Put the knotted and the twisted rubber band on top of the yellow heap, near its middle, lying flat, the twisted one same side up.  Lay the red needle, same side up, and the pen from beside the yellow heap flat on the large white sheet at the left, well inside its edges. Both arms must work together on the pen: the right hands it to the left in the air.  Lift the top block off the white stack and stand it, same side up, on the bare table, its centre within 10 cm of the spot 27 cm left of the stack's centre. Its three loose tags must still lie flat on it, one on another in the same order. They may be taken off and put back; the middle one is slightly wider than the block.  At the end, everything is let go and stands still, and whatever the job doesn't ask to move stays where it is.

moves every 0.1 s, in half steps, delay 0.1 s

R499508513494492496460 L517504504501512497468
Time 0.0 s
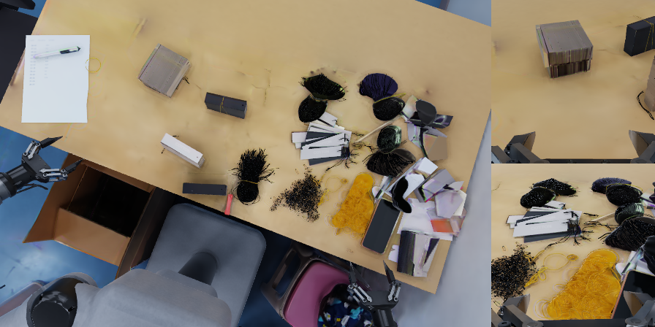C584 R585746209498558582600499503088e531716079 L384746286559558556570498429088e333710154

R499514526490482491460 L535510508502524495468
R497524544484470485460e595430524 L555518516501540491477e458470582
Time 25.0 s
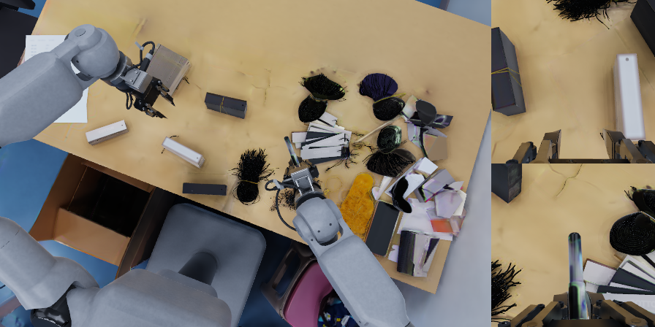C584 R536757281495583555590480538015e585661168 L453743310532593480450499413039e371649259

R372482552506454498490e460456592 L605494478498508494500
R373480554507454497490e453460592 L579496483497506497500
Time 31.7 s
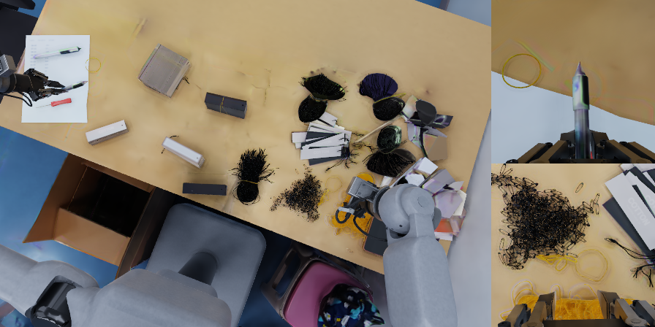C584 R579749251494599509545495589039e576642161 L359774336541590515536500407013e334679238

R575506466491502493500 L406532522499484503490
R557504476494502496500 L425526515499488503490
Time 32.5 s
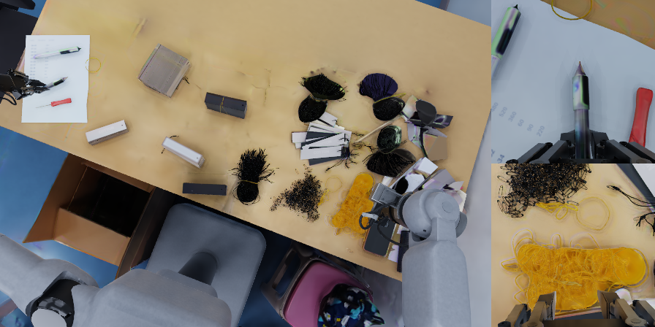C584 R592750244498600503545498589039e576643160 L342783340538591519545499411013e338681245

L499500503500500500512
hold
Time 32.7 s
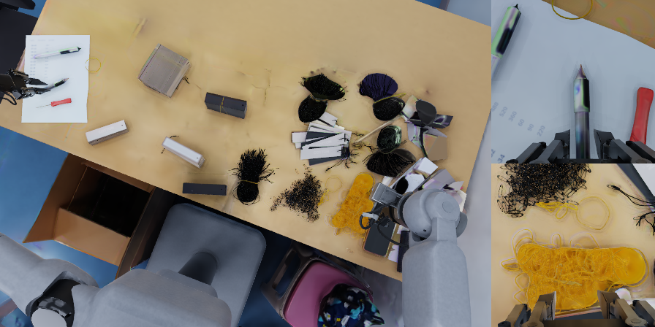C584 R592750244498600503545498589039e576643160 L342783340538591519545499411023e338681245

hold
hold
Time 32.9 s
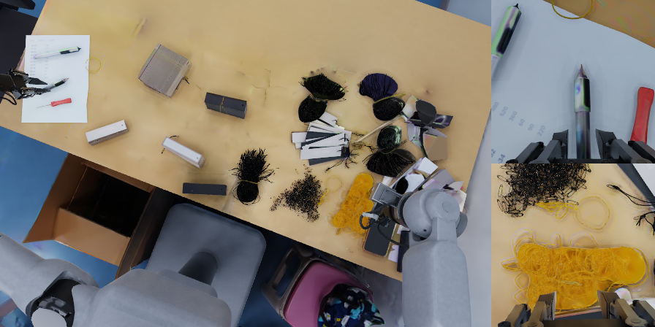C584 R592750244498600503545498589039e576643160 L342783340538591519545499411025e339681245

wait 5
L492476495
L483454489
L481430484500498504500
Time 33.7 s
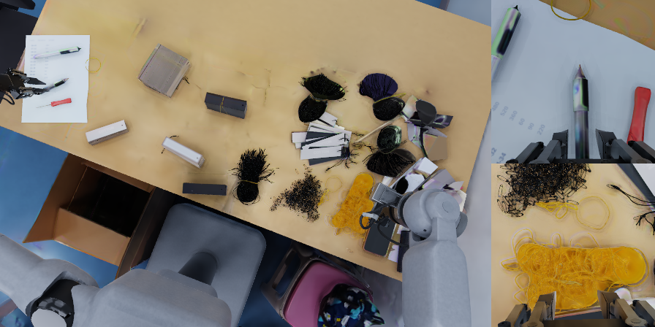C584 R592750244498600503545498589039e576643160 L341780339538591518545499411025e338680244

L485418476496498508500
L504410475496500508500
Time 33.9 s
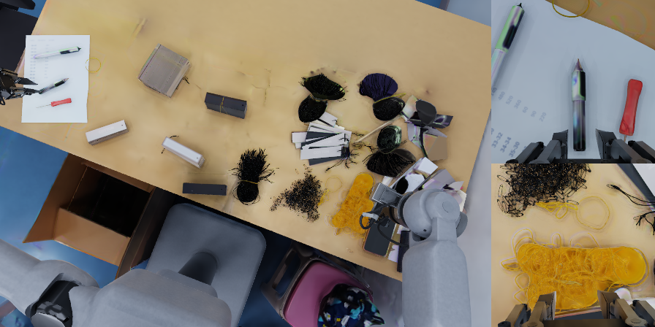C584 R592750244498600503545498589039e576643160 L338773336535592517546499411025e335679240

L507412474495502510500
L512428476497502510500
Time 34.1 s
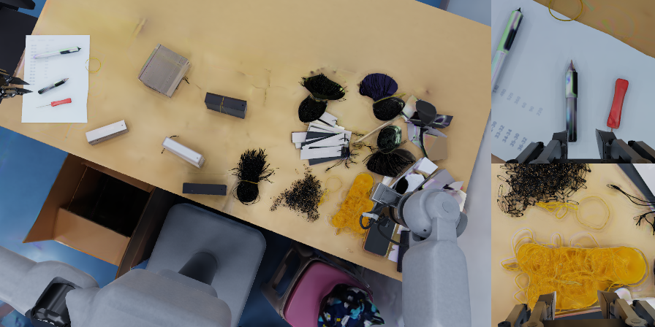C584 R592750244498600503545498589039e576643160 L337764333531594514546498411025e333678235

L511440483499500509500
L509472490
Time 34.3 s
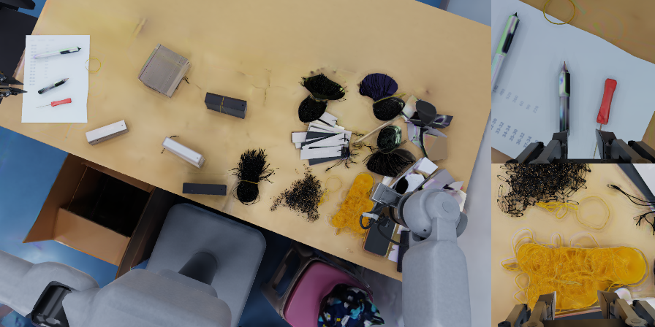C584 R592750244498600503545498589039e576643160 L338757331527595513546499411025e331678233

L506490500e502490499
L499504498e503492501
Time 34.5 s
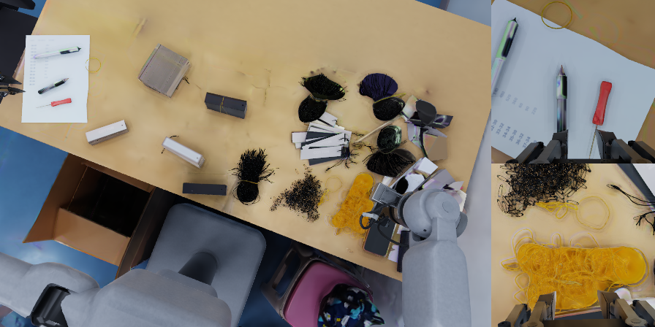C584 R592750244498600503545498589039e576643160 L339755331526596513546500411026e331678231

L497502499
hold
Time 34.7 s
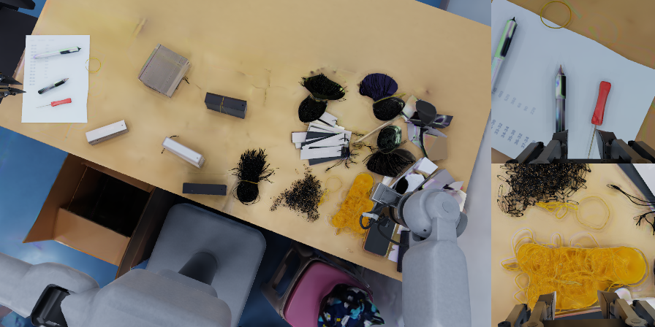C584 R592750244498600503545498589039e576643160 L339755330526596513546499411026e331677231

hold
hold
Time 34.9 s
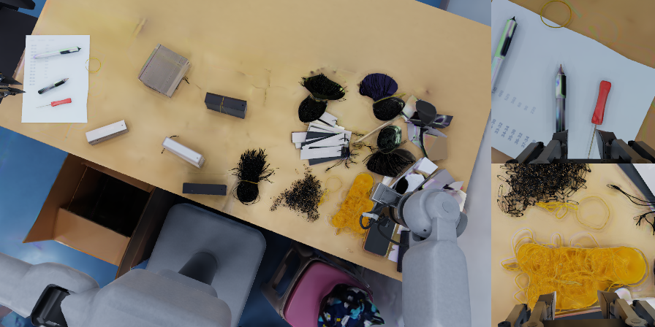C584 R592750244498600503545498589039e576643160 L339755330526596513546500411026e331677231

hold
hold
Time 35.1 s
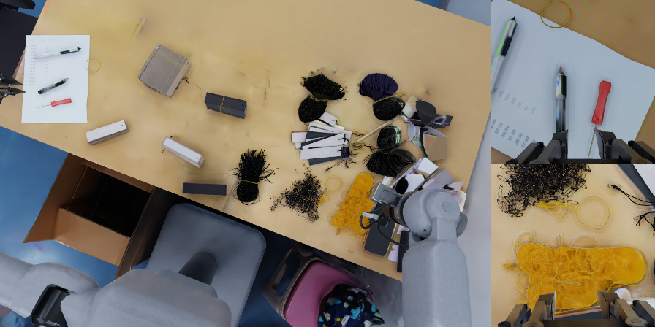C584 R592750244498600503545498589039e576643160 L339755330526596513546500411026e331677231

hold
hold
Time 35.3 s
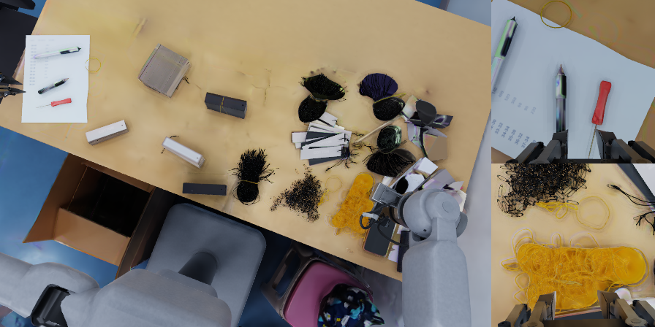C584 R592750244498600503545498589039e576643160 L339755330526596513546500411026e331677231

hold
hold
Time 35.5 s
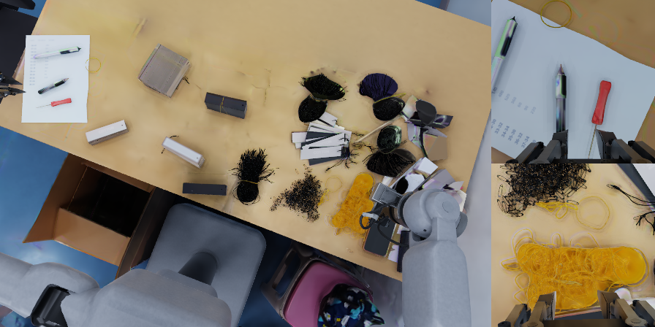C584 R592750244498600503545498589039e576643160 L339755330526596513546500411026e331677231

hold
hold
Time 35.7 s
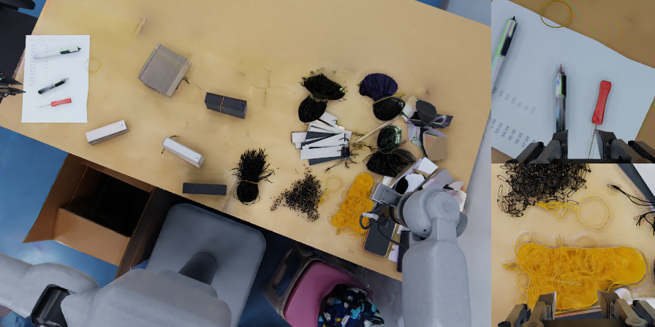C584 R592750244498600503545498589039e576643160 L339755330526596513546500411026e331677231

hold
hold
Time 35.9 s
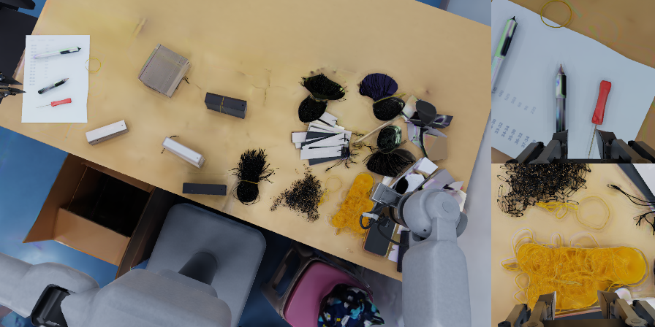C584 R592750244498600503545498589039e576643160 L339755330526596513546500411026e331677231

done
